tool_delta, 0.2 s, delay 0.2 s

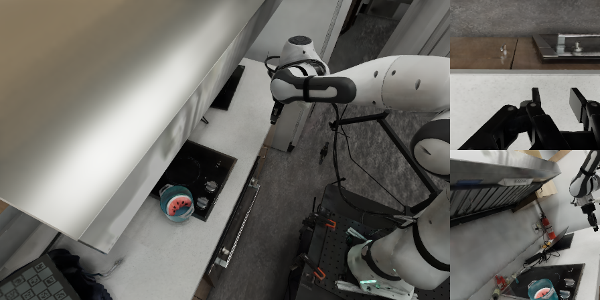R 207 738 663, -4 100 0, -40 -2 -92, 38. Camera 1065, 0 83 56, 100 0 0

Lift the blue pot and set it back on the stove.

R493560494502494501499
